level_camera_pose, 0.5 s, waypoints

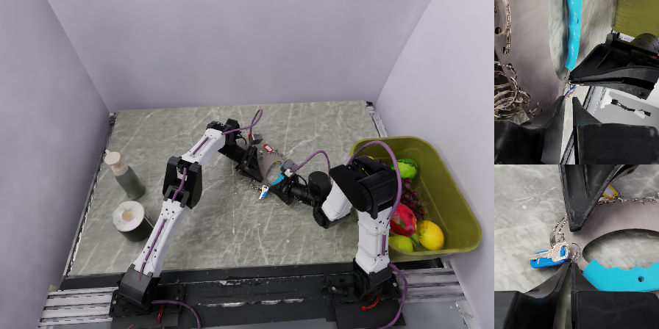R 76 854 485, -82 25 52, 54 1 84, 3. L 32 845 527, 84 42 -34, 39 -91 -14, 10. Camera 881, -1 82 57, 100 2 0
R519714371418525552554501584003 L508711382584542466539409486010

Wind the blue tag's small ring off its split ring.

R519714371418525551553501585000 L512713380584541466540409488011
